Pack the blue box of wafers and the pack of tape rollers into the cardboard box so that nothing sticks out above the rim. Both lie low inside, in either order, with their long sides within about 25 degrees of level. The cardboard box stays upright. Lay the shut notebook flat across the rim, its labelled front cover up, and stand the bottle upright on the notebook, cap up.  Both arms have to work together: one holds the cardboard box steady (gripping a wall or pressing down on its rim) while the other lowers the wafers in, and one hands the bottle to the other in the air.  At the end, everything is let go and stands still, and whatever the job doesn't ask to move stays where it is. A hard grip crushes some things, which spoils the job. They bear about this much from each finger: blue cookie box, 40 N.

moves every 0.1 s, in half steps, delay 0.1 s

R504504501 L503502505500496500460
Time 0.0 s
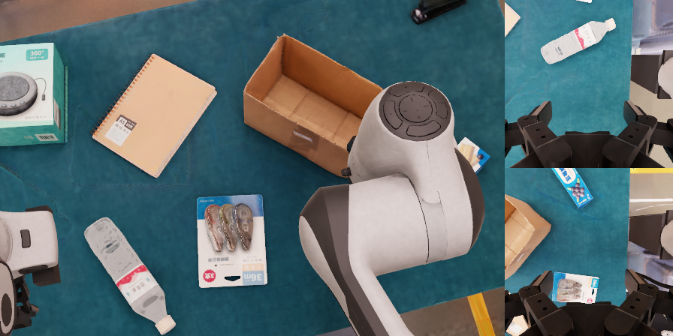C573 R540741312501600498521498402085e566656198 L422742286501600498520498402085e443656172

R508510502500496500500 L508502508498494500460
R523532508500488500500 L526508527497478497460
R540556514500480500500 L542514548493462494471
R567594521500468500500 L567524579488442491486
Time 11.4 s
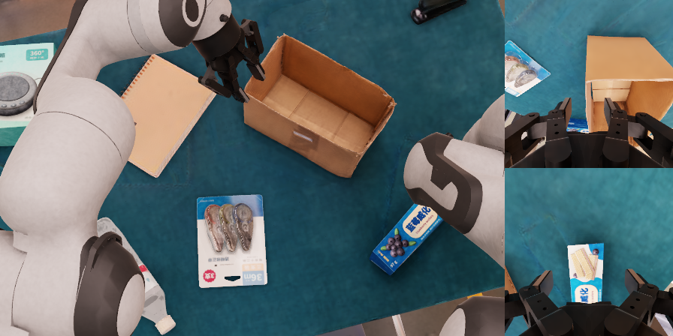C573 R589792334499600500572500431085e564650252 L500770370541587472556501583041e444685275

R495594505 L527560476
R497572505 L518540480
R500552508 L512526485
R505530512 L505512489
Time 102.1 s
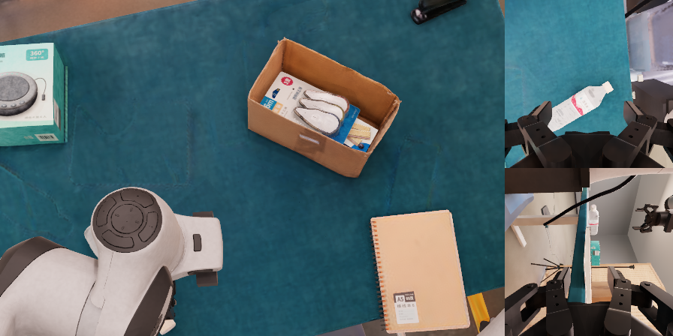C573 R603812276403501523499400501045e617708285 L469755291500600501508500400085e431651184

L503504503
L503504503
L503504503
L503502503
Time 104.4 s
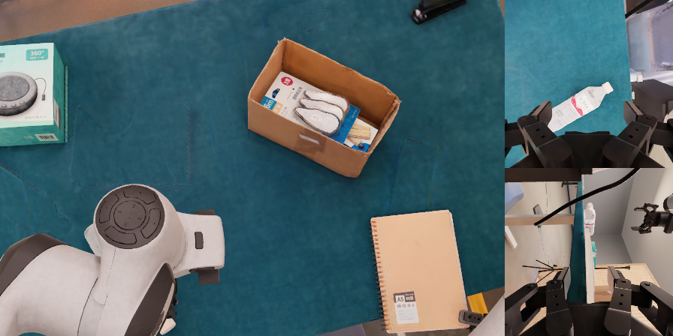C573 R589813279403496523504400499045e613708289 L469755291500600500508500400085e431651185

R483490504498502491500
R487492503498502491500
R487492503498502491500
R487492501498502491500
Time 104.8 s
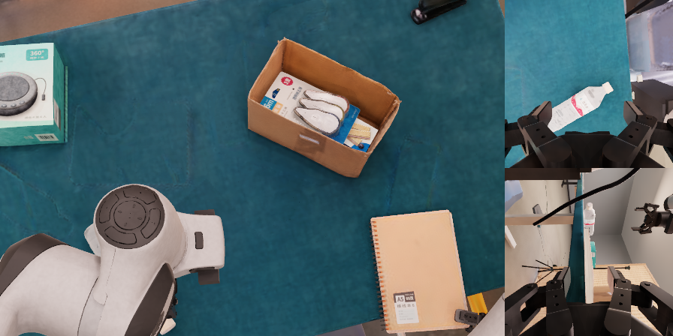C573 R588812280403496523503400499045e613707290 L469755291500600500508500400085e431651185

R487492501498502493500
R489490501498500493500
R491490504
R493494502
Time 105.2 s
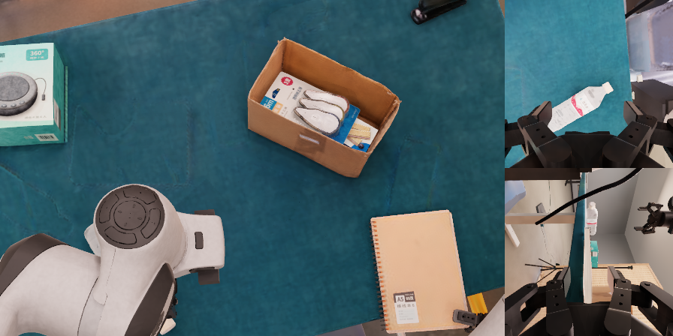C573 R587812280403499524500400499045e612704289 L469755291500600500508500400085e431651185

R498498501
hold
R502506499
R502506499
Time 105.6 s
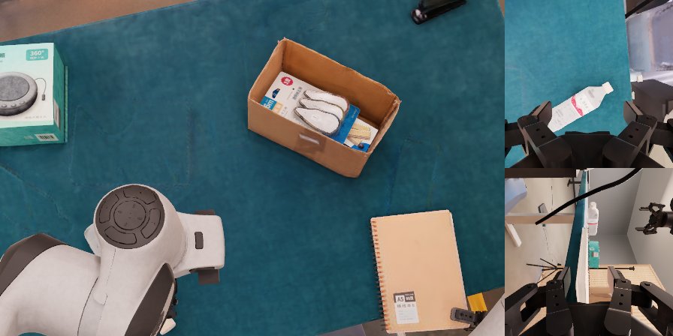C573 R586811280403501523499400500045e611702289 L469755291500600500508500400085e431651185

R502506499
R502506499
R502506499
R502506499
R502506499
R502506499
R504504499
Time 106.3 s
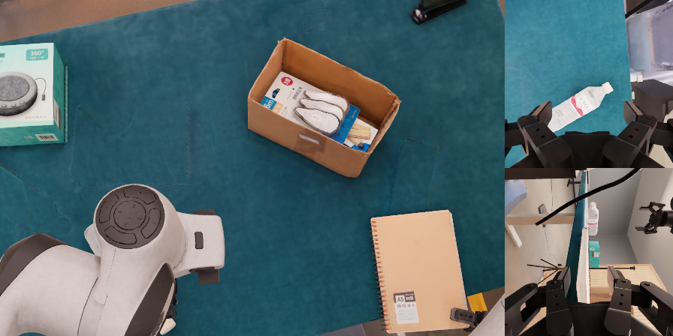C573 R586811280403501523499400501045e611702289 L469755291500600500508500400085e431651185

R504504499
R504502501
R504500501
hold
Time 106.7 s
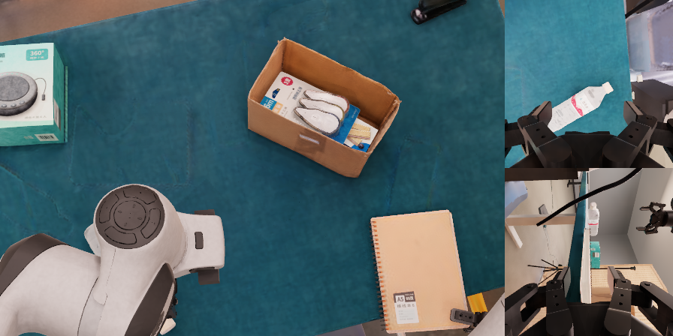C573 R586812280403501523499400501045e611703289 L469755291500600500508500400085e431651185

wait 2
R500496500
R500496500
R500496500501502502460
R500496500501502502460
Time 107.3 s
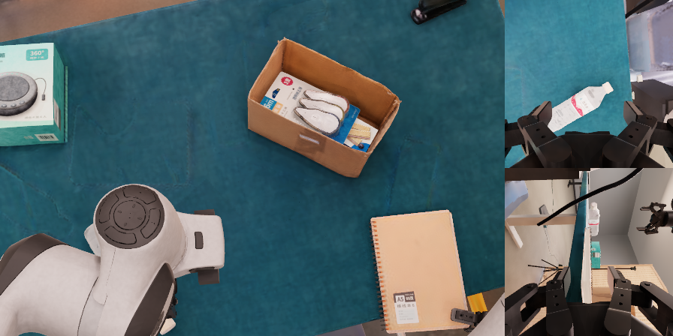C573 R587812280403501523499400501044e611703289 L469755291500600500508500400085e431651185

R500496500501502502460
R500498500502502500470
R500500500502500500486
R500498500502500500491
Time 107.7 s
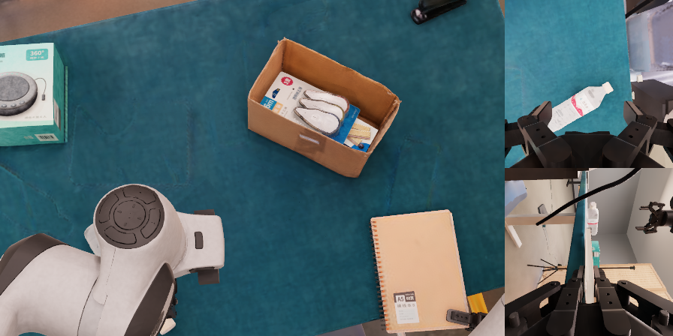C573 R587812280403500523500400501009e612703289 L469755291500600500508500400085e431651185

R500498502502500500491
R500498502502500500491
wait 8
R500496498
R500492498
R500478498
R500462498
R500436498
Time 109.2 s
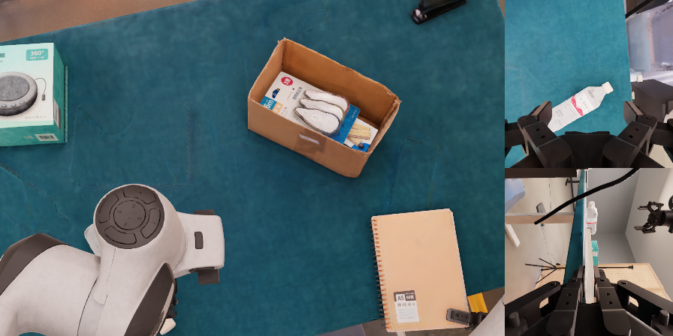C573 R587811280403499524501400500009e612702289 L469755291500600500508500400085e431651185

R501414496
R498388493
R492370490495498497491
R486350490495502497491
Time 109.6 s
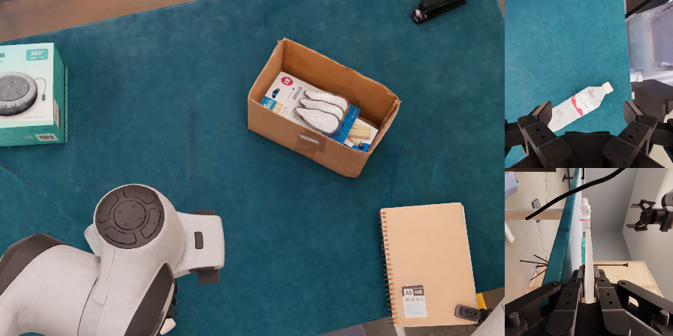C573 R589802281403498526502400497009e610696287 L469755291500600500508500400085e431651185

R482336491493504496491
R477324492495508497491
R473318493495510497491
R463330501495510497491
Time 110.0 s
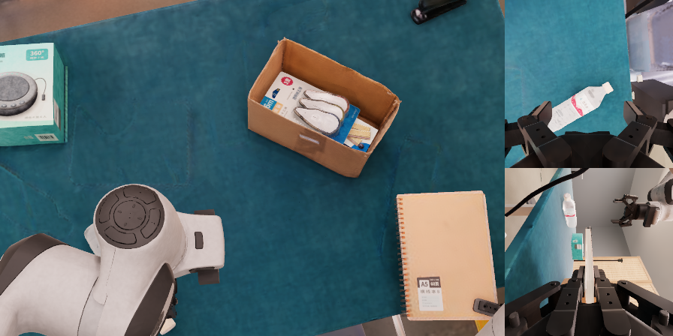C573 R590781281405498530502400498009e603679279 L469755291500600500508500400085e431651185

R452344511497512497491
R429384536497510497491
R410418556498510500491
R388464585496512499491
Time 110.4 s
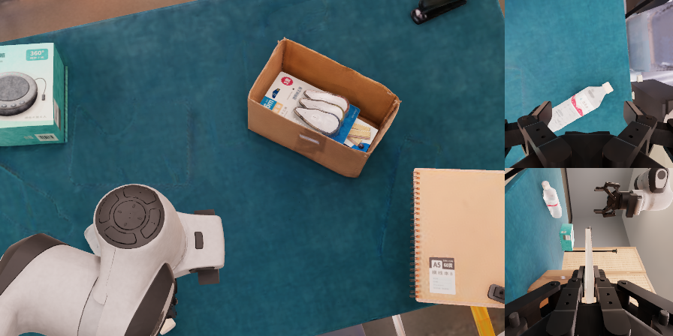C573 R588760285407499537501400499009e591661263 L469755291500600500508500400085e431651185

R374496606496514499491
R365516617494514499491
R363524618494514499491
R365526617494514500491
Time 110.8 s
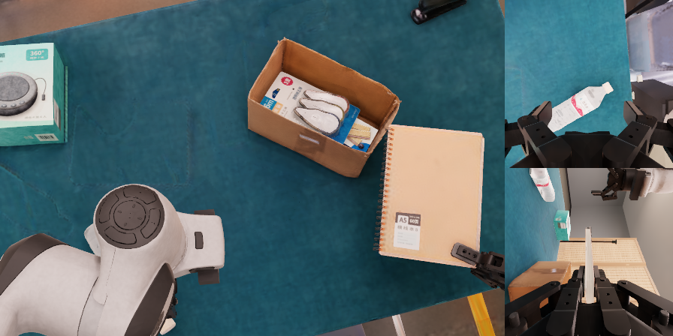C573 R574758301410499544500400497009e582654255 L469755291500600500508500400085e431651185

R370524614494514500491
R377522611492514500491
R380522608492514500491
R383522604492514500491
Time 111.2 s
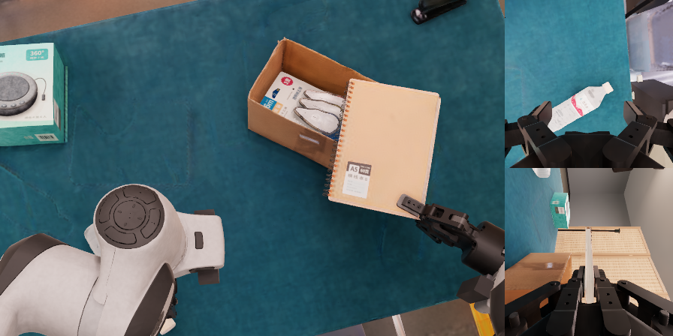C573 R556762321414498551500400497009e576654259 L469755291500600500508500400085e431651185

R386522601492512500491
R402524585492510500491
R416526570490508499491
R445526546490506498491
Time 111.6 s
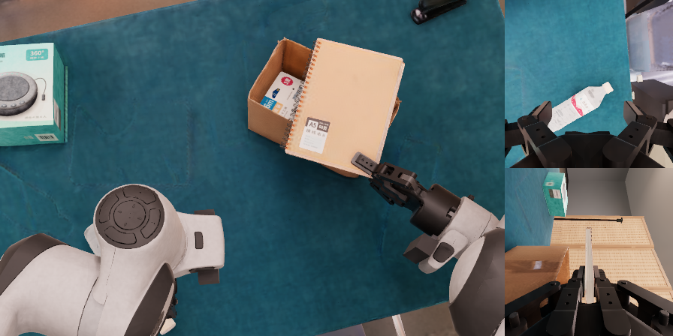C573 R540764337418497557501400496009e569654263 L469755291500600500508500400085e431651185

R467524531490504498491
R486520515492502498491
R494518507492502498491
R495516503492502498491
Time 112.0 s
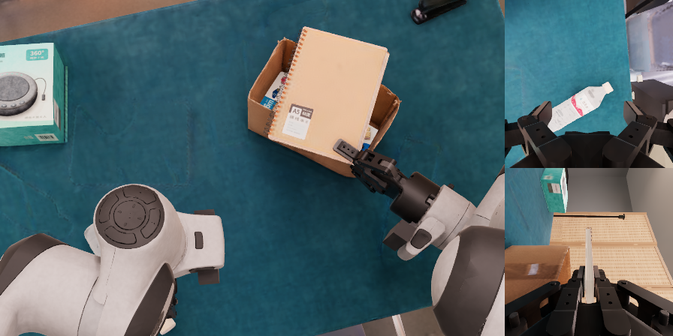C573 R535765342419497559501400497009e567655266 L469755291500600500508500400085e431651185

R494514500492500498491
R494514499492500498491
R492514498492500498491
R492512498492500500491
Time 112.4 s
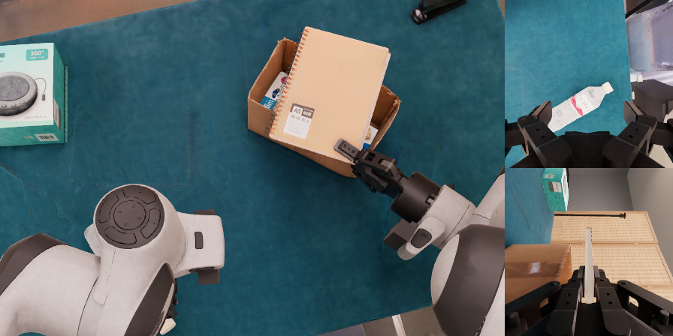C573 R535766343420498559500400497009e566655266 L469755291500600500508500400085e431651185

R492508498
R494504499
hold
hold
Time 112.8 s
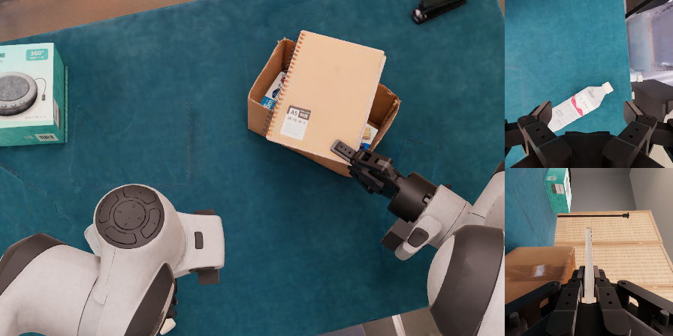C573 R534767343419500559500400500009e566655267 L469755291500600500508500400085e431651185

R502498499
R502498499
R502498499
R502498499
R502498499
R502498499
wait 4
R500502498
R500504498
R500518498
R500530500
R500540500
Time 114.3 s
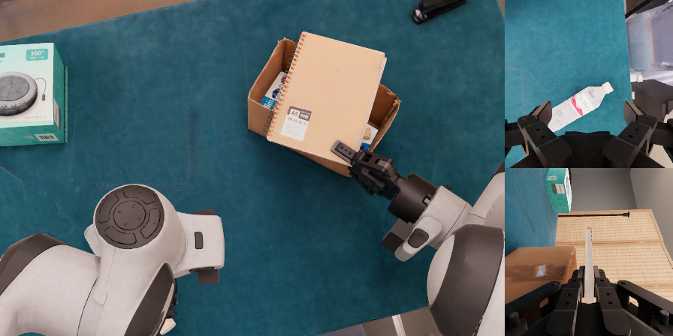C573 R534768342420501559500400502009e566656267 L469755291500600500508500400085e431651185

R500544502
R499538504506498500491
R500534508506498500491
R499524510508498500491
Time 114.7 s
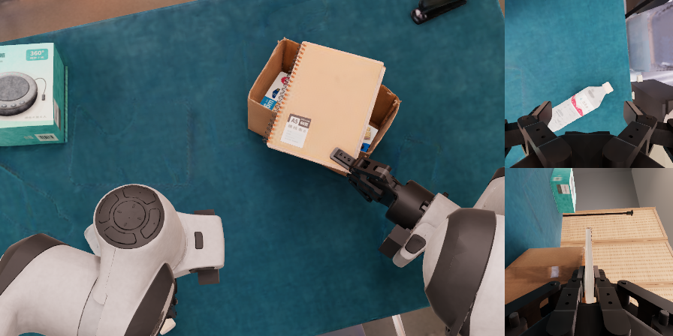C573 R535773341420502560500400503009e566658272 L469755291500600500508500400085e431651185

R499518510506498500491
R499514510
R499512510
R500512508
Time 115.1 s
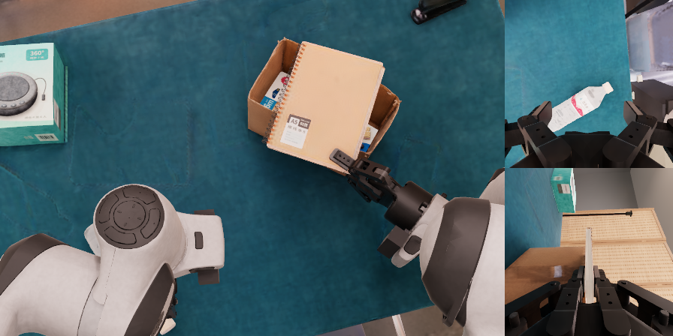C573 R534774341420501560501400502009e566659274 L469755291500600500508500400085e431651185

R500512508
R500510508
R499508506
R500506502
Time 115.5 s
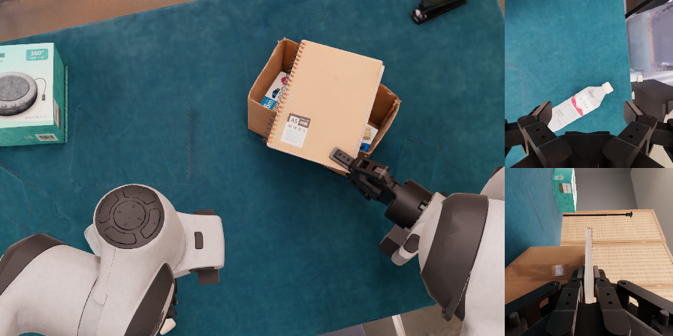C573 R535775342420500560500400500009e566660276 L469755291500600500508500400085e431651185

hold
hold
hold
hold
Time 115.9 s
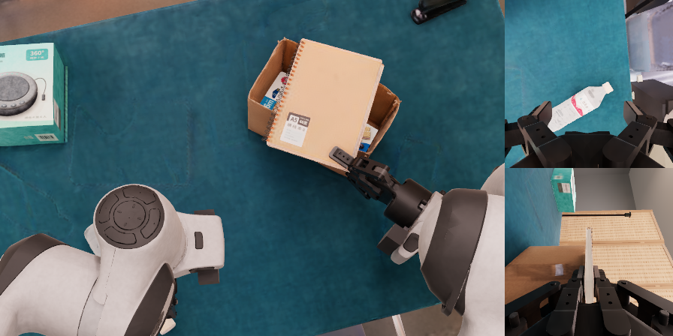C573 R534775343420499559501400500009e566661277 L469755291500600500508500400085e431651185

R500502498499500498540
R500502498499500498540
R500502498499500498540
R500500498498500500540
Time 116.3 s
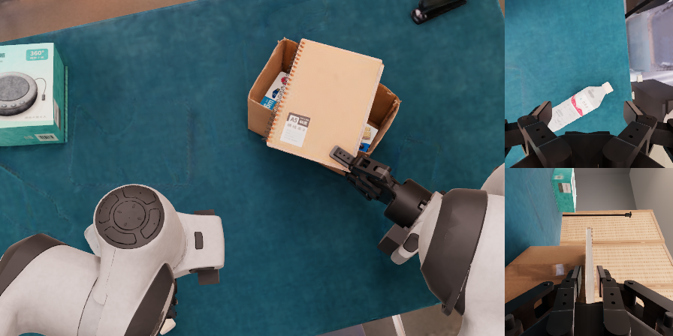C573 R535776343420500559500400500026e566661277 L469755291500600500508500400085e431651185

R498498500500500500540
R498498500500500500540
R498498500500500500527
R500498500500500500515
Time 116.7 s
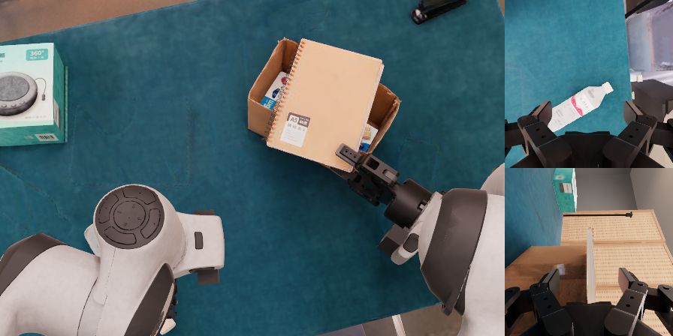C573 R534776343420500559500400500076e566661277 L469755291500600500508500400085e431651185

hold
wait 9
R503498497 L498504501502502500500
R508498494 L495508503502506500500
R523498483 L482524508502520500500
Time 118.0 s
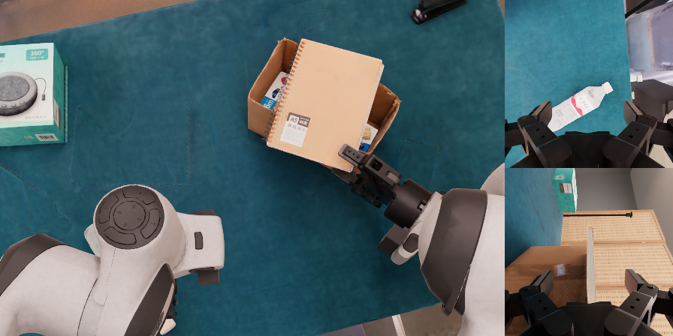C573 R534776343420500559500400500084e566661277 L469755291500600500508500400085e431651185

R538498471 L469540515502536500500
R557498453 L451566523502556500500
R571496440 L439588530500572500500
R567492439 L429608536498584501500
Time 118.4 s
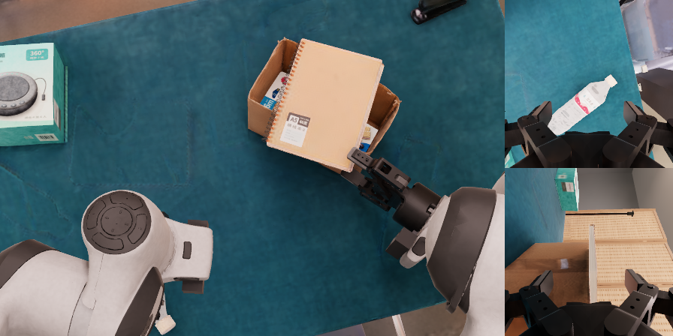C573 R540777340420502560499400501084e568661277 L464760291501600501489501401085e430651186

R555490444 L426622541497590503500
R532490456503496503500 L425626543497592503500
R513490466503496503500 L427624543497590505500
R500490475505494503500 L438608540497578505500
